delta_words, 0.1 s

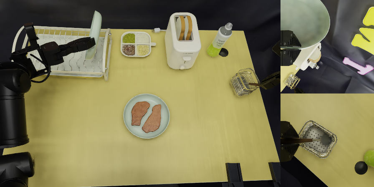R 552 749 365, -12 99 11, 68 0 73, 13. L -165 629 474, 85 17 50, 52 -48 -71, 5. Camera 876, 3 92 39, 100 -3 0

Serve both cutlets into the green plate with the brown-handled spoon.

R right 0 tipaway 0 close 13 L right 3 up 15 near 20 tipaway 4 cw 5 tipleft 9 close 5
